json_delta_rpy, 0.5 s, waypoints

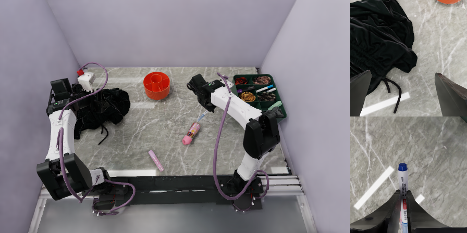R 352 -189 154, 48 -46 -75, -72 -70 -3, 10. L 332 335 217, 73 -33 -60, -32 -94 12, 86. Camera -175 11 956, 50 -2 -86, -1 -100 2

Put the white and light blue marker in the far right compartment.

{"right": {"position": {"x": 96.5, "y": -201.0, "z": 36.6}, "rotation": {"roll": -17.2, "pitch": -12.7, "yaw": -22.9}, "grip": 0.00}, "left": {"position": {"x": 0.2, "y": -0.2, "z": 0.0}, "rotation": {"roll": 0.0, "pitch": 0.0, "yaw": -0.1}}}
